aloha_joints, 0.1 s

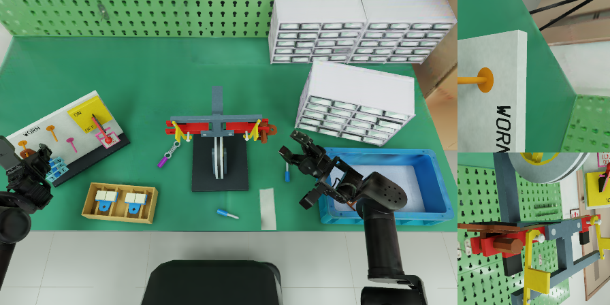R joints -16 -29 5 -70 56 -60 -5, 533 -173 244, 59 79 12, 1 -16 99, 89. L joints 13 55 13 -105 79 27 50, 488 576 207, 69 52 -50, 60 -80 0, 70. Camera 138 -19 990, 43 1 -90, 2 -100 0
[0.228, 0.960, 0.222, -1.828, 1.385, 0.470, 0.865, 0.66, -0.274, -0.512, 0.086, -1.215, 0.973, -1.048, -0.096, 0.85]

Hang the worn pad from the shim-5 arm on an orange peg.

[0.198, 0.963, 0.201, -1.801, 1.376, 0.469, 0.851, 0.28, -0.274, -0.512, 0.086, -1.215, 0.973, -1.048, -0.096, 0.85]
